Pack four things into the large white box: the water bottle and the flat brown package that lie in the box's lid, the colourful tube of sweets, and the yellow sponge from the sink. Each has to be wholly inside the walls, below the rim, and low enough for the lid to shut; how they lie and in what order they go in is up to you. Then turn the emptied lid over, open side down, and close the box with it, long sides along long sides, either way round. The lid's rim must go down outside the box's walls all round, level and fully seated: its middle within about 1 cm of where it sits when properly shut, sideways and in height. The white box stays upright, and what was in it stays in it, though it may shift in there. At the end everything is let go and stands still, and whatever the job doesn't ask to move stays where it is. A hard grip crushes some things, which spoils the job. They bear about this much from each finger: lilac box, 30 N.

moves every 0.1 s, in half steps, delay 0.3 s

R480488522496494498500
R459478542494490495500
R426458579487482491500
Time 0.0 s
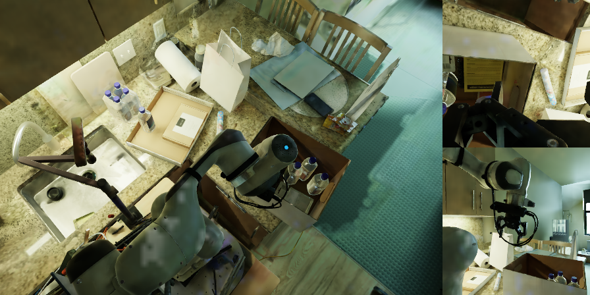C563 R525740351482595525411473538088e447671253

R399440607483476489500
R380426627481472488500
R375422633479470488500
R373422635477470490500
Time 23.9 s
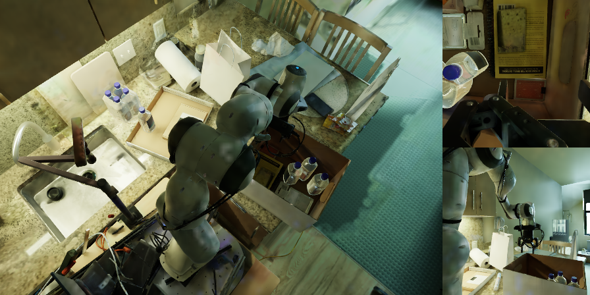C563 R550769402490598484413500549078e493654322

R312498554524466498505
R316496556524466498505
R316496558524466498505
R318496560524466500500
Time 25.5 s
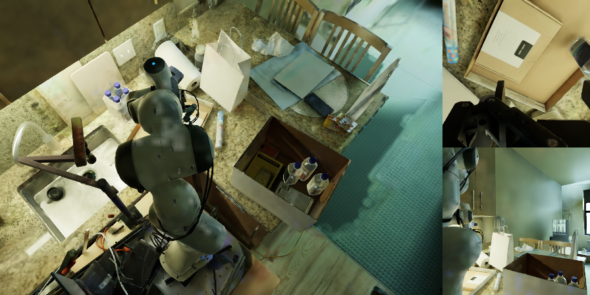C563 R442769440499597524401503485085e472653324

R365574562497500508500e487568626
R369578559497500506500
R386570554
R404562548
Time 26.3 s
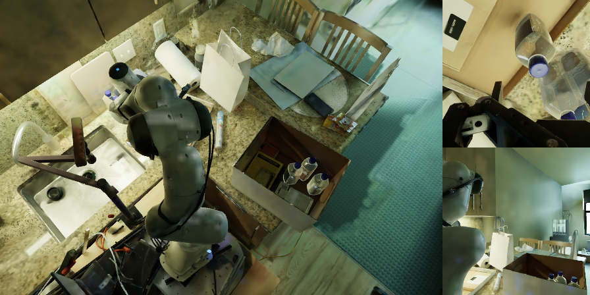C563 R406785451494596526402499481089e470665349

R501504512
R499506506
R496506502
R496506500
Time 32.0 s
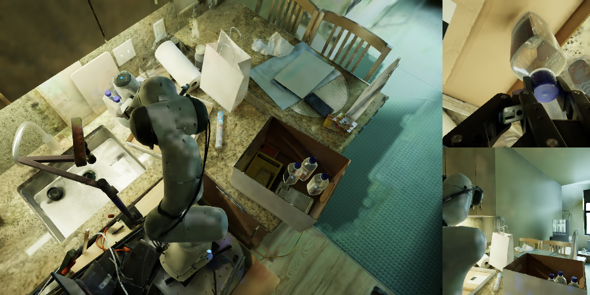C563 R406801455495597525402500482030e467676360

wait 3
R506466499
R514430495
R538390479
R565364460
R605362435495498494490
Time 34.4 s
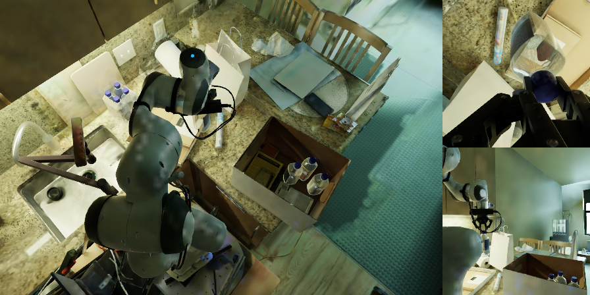C563 R487732414497597526401500489030e461653281

R647482409498524498490
R649488411496524498490
R649490413496524498490
R651490415496524500490
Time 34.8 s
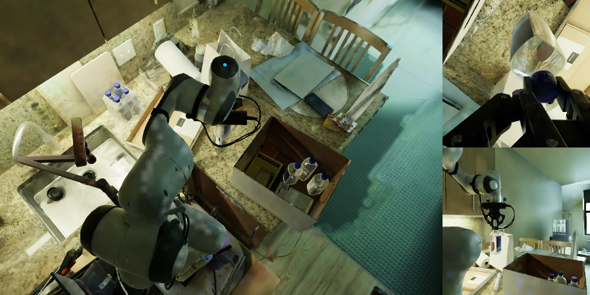C563 R510727400500596527400499503030e458655274

R651490417496524500490
R653490417496526500490
R656490420496526500490
R662488426494526501490
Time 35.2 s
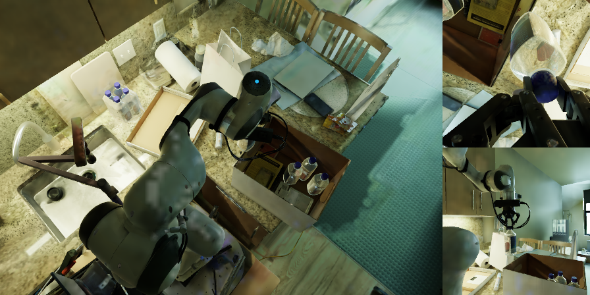C563 R534727386505596527402500520030e457656273

R671488429494526501490
R677488433494526501490
R681488434494526501490
R681504436494528499490
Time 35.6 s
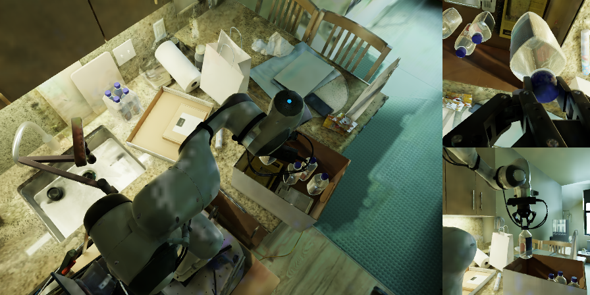C563 R555726371509596526407499537030e458655276

R679518438494530499490
R651560455494520499490
R624594467494512499490
R583622489494502499490
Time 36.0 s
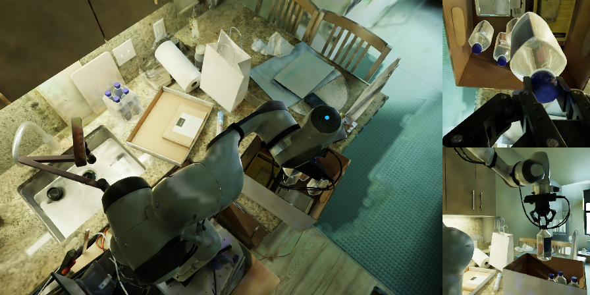C563 R578727359513596524415498553030e465652283

R552636504494496499490
R529644514498494500490
R519646516500494500490
R515644515500494500490
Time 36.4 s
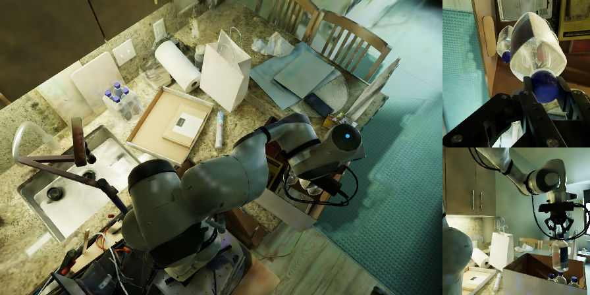C563 R591742352515597521420500560030e475650291

R515644513500494498490
R515644513500494498490
R517646513498494498490
R519640512498494498490
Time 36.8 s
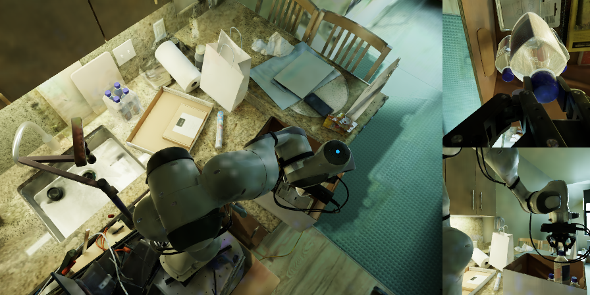C563 R592764353514597521420499560030e484650298

R523634512496492498490
R523616512496492496490
R525600512496492496490
R525564516498492496490
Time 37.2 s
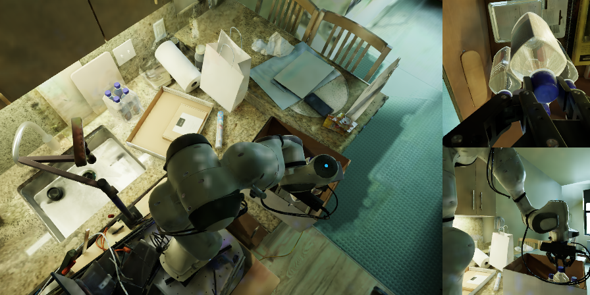C563 R591786353513597522420497560030e495652309

R528534518498492496490
R528514518500494496490
R526504518500494496490
R524502518500494496490
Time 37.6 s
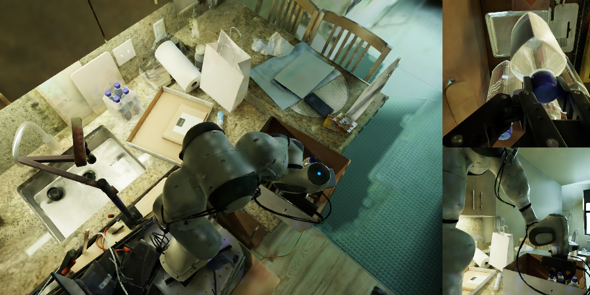C563 R590796352513597520420499559030e500654316

R522502518500494498490
R519504514500494498532
R513506509500496500532
R506508503500498500532
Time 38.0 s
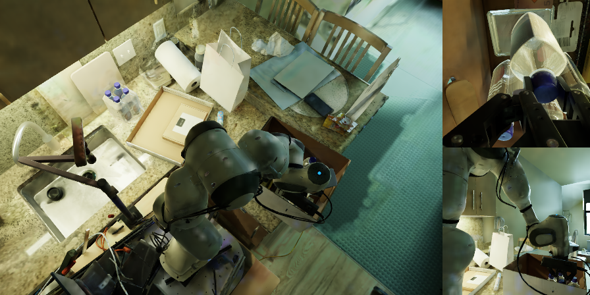C563 R592795353514597521419500559030e502655318

R500506502500500502524
R498502500500500502516
R496498500500500500507
R496496500
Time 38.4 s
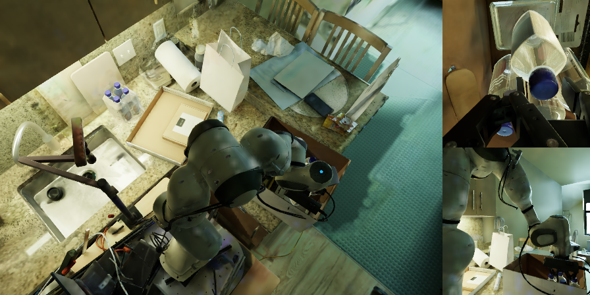C563 R594796354515597521418500557055e503656319

R496496500
R496496500
R496496500
R496496500
R496496500
R496496500
R496496500
R496496500
R494498501
R494500499
R494500499
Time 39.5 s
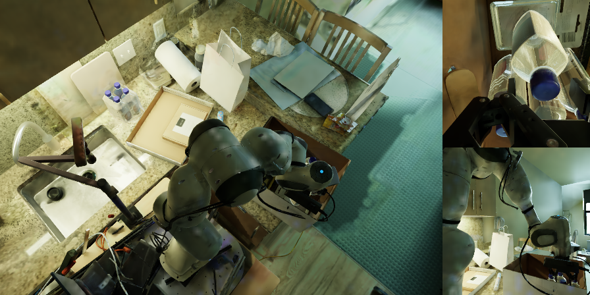C563 R594796355515597521418500557062e503656320

R496500498
hold
hold
hold
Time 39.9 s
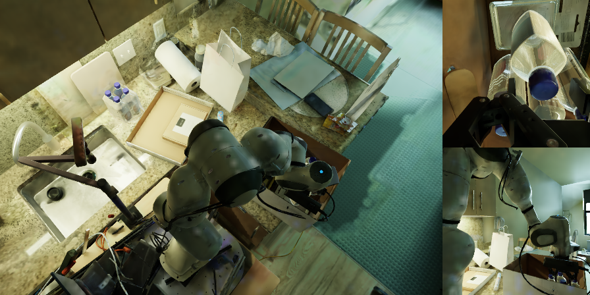C563 R594796354515597521418500557062e503656319

hold
R495466492
R491432485
R478378476
R465338469
R429326492504496504500
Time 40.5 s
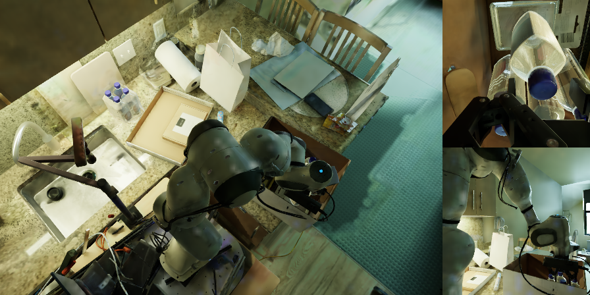C563 R594794354515597519418502557062e500654315

R397330515503492506500
R366380556497482506500
R349428589492476505500
R345472610488474505500
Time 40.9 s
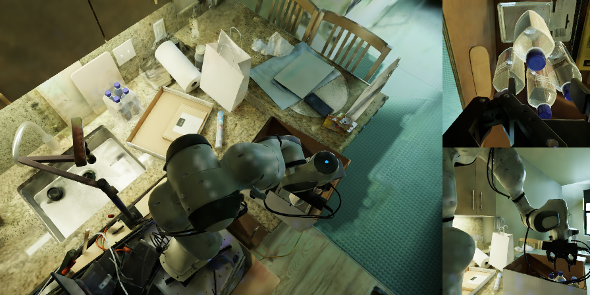C563 R589771353514597519416501555062e487650302

R346498620486472505500
R352508621485472507500
R358508623485472507500
R362504622485474507500
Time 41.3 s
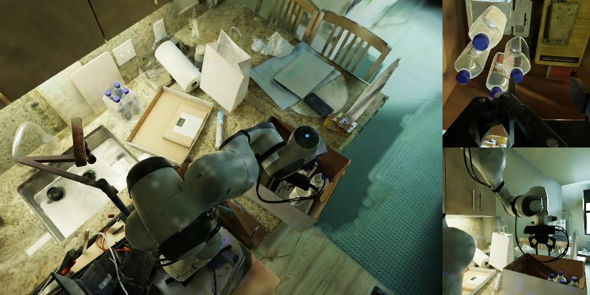C563 R565762369510598517410502543062e474650291

R364502626484474505500
R367500632483472508500
R369502638483472508500
R372510644483472510500
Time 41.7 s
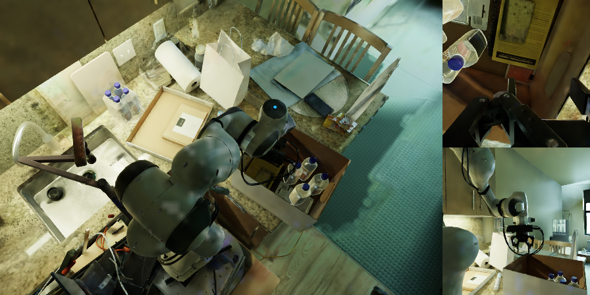C563 R542763387506599512404502528062e472649293

R372520648481472510500
R386556646483478510500
R398588645485482509500
R431632632489490509500
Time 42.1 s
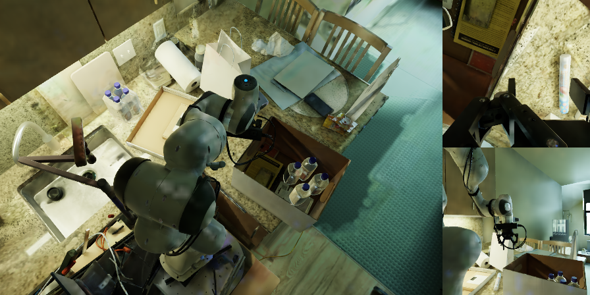C563 R521762405504600506401503512062e474649301

R458664622493496507500
R478684614494500505500
R485694610496502504500
R483690608
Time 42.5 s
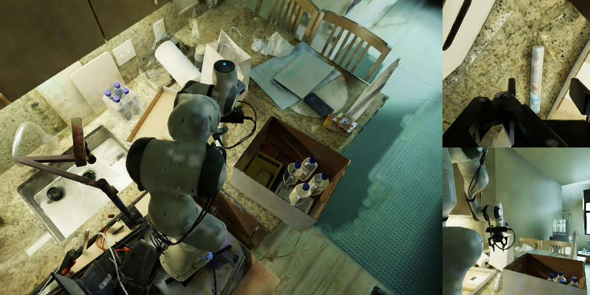C563 R506774421502600501400502504062e480652319

R483686606
R486660594
R491636581
R499592560
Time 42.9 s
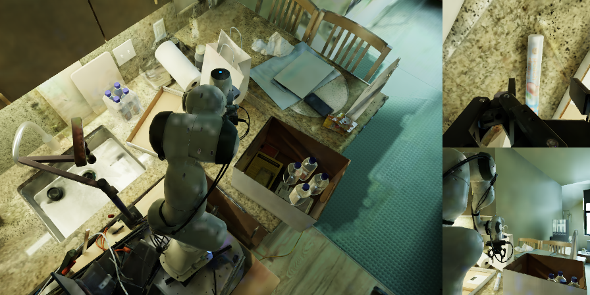C563 R503800433501600500400501504062e487661340

R506554544
R509528531
R510516521
R509514515
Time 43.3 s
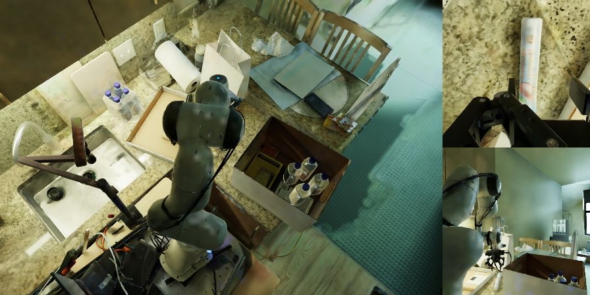C563 R500815440499600499400499504062e491670353

R507518511
R505518508
R503516506
R500510504
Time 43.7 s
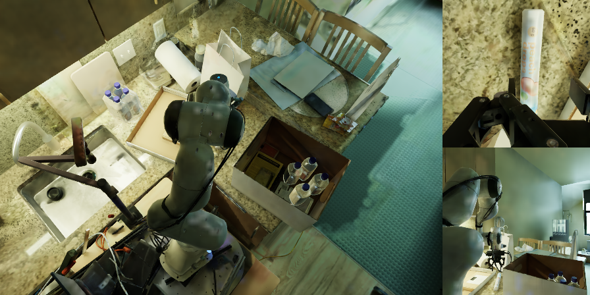C563 R501815442500600500400500504062e491672355

R500504502
hold
R500496500
R500496498
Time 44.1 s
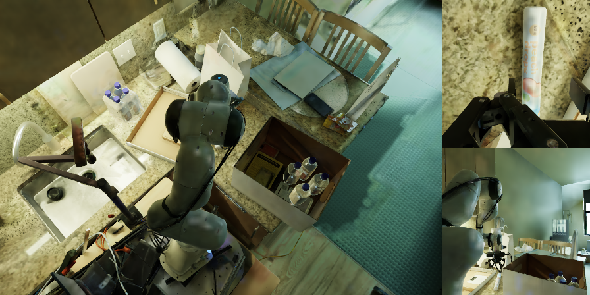C563 R502817443500600499400500505062e491673357

R500496498
R500496496
R500496496
R500496496
R500496496
R500496496
R500496496
R500496496
R500496496
R500498496
R500498496
R500500496
R500500496
hold
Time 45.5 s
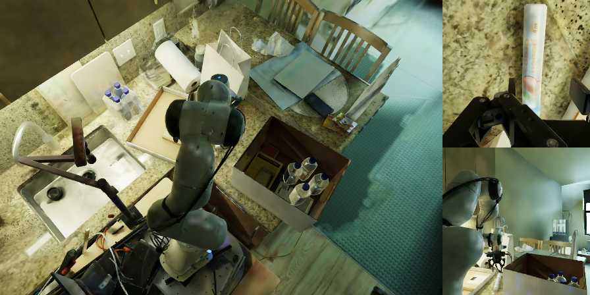C563 R502817443500600499400500505062e491674357

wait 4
R500532500
R502566500
R502600502500500500495
R503626508502500500495
R501632512502500500494
R500626520
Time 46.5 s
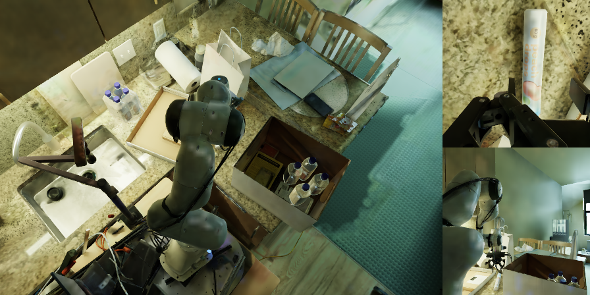C563 R502821442500600498400500505061e492676359

R500590526
R503556530
R505530530504500500495
R504516528504500500495
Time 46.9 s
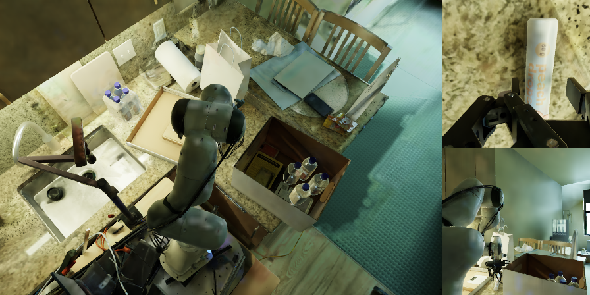C563 R501837439499600498400500504055e493683364

R504514524504500500494
R502516518
R501516514502500500460
R501516510500500500460
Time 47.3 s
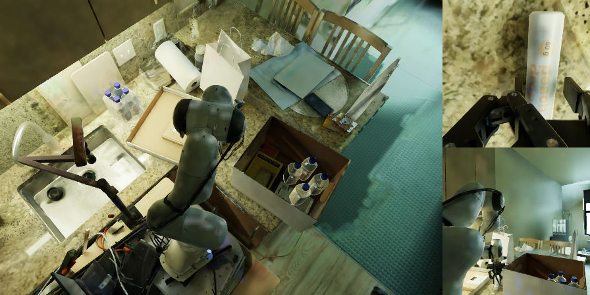C563 R502838441499600498400500504050e494687367

R501510506500500500460
R500504504500500500464
R500502500500500500468
R500502498500500500468
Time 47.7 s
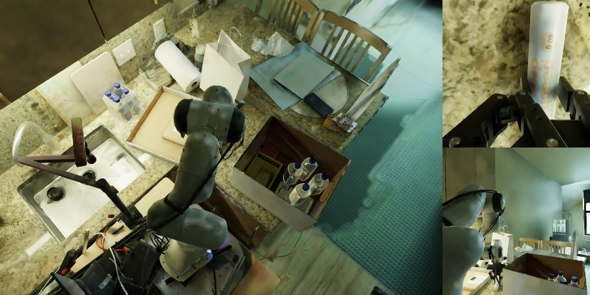C563 R502840443499600499400499504032e494688367

R500502498500500500468
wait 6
R492482475
R486462451
R477416446
R471368442
R479318448
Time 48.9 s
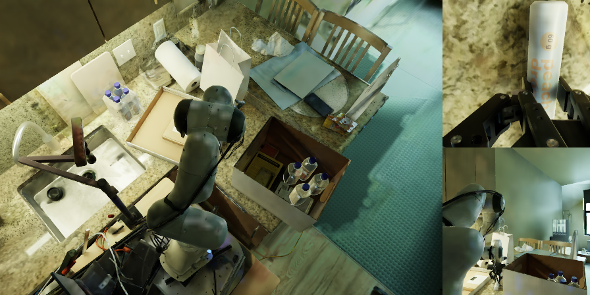C563 R502840443499600500400499504032e494686366

R487286447
R512274429
R533274413
R546280400
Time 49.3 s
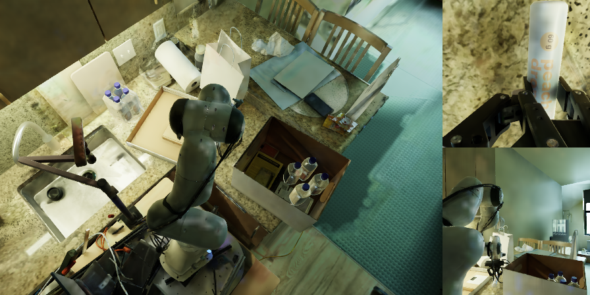C563 R499825440500600501400500504032e492676358

R549286393
R553300387
R556312383
R569344372499512514490
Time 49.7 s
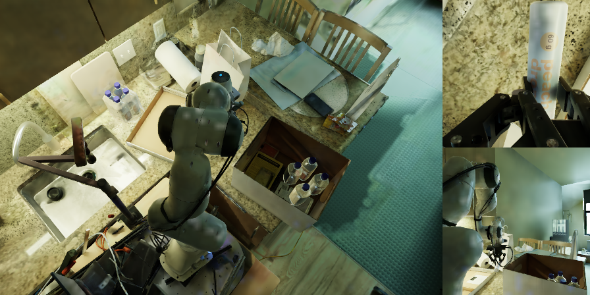C563 R507795433501600501400501506032e488661339

R581370365500526524490
R594406359501536532490
R600430361503540536490
R599446367503540538490
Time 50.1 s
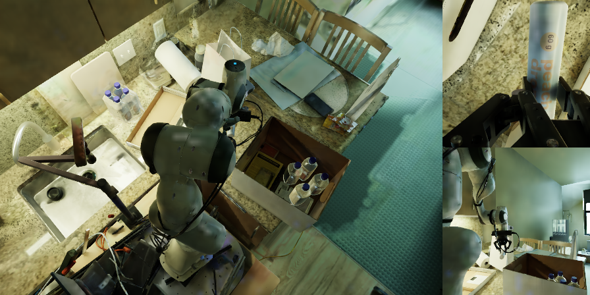C563 R522770417496600500401496515032e483652319

R595452373505542538490
R592454382505542538490
R591450390507542538490
R575482411507536536490
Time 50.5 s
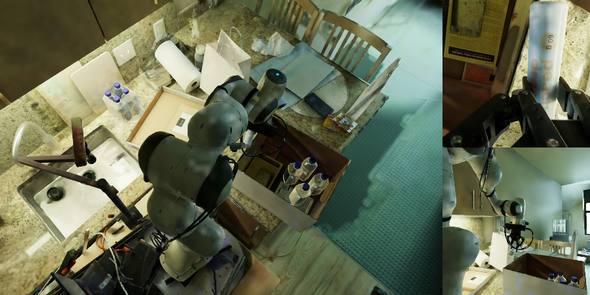C563 R539765399482598503408483536032e483650311

R560518431509532531490
R525562468508518523490
R498592496506506518490
R478608520505500512490
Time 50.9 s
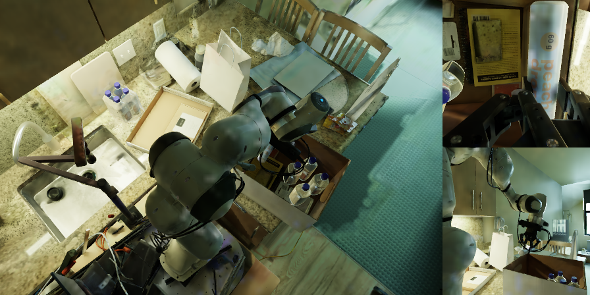C563 R555763382470595510422469555032e488650310

R470614527506498505490
R468612529506496503490
R468610527506496501490
R468606525508496501490
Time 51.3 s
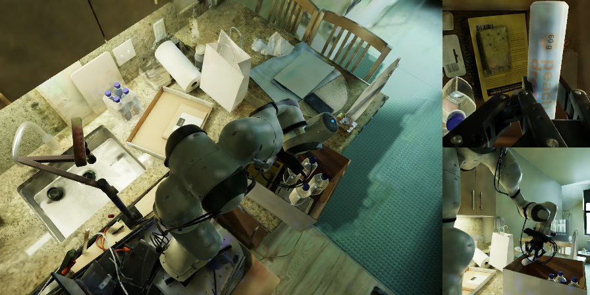C563 R556779380464593511427465559032e495653316

R470606525508498501490
R470608523508498503490
R472608523508498503490
R472608524508498503490
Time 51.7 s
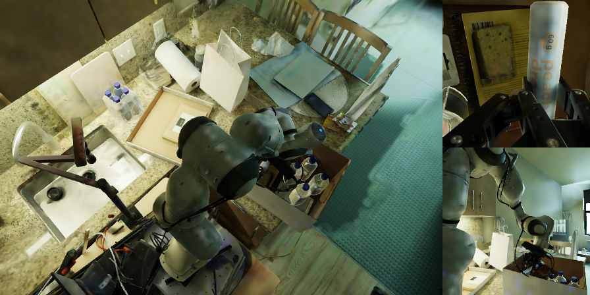C563 R553797382464593511427465559032e502657325

R472604526506498501490e538548565
R470590527506498501490e531546558
R471576531508496501490
R480544528508496501490
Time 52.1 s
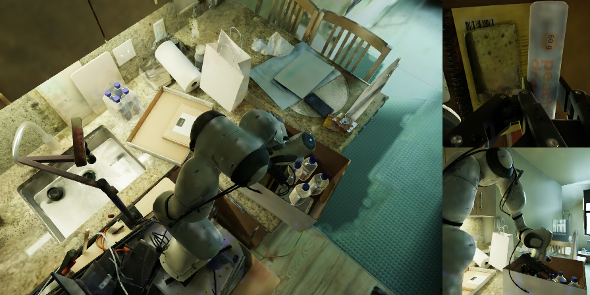C563 R549815383464593511427465559032e508663334

R488518527508498501490
R496496524508500501490
R498486522510500501490
R496486520508500501490
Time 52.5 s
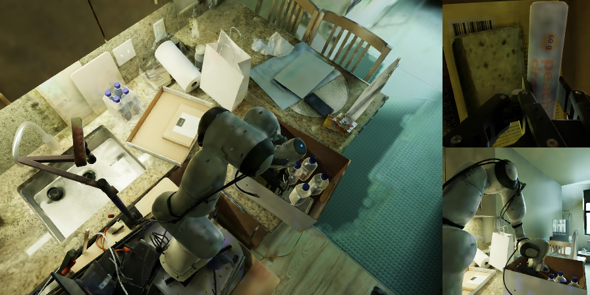C563 R546826384464593510426465558032e512669340

R494486519508500501490
R493486515508500501518
R493488511506498501518
R496490504504500502518
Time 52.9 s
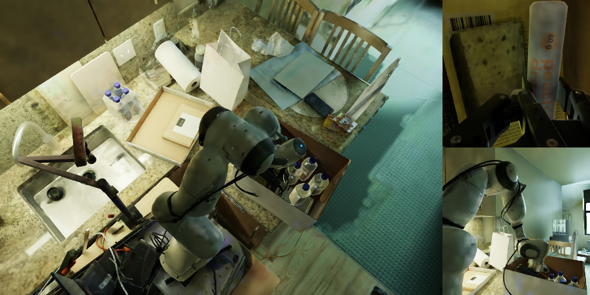C563 R546826386464593511427464558032e512670341

R498490500502500502512
R498492498
R496494496
R494498497
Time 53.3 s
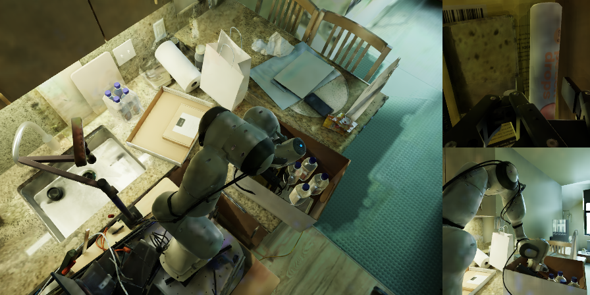C563 R546825388464592513426463557050e512669341

R492500495
R492500495
R494500495
R496498496
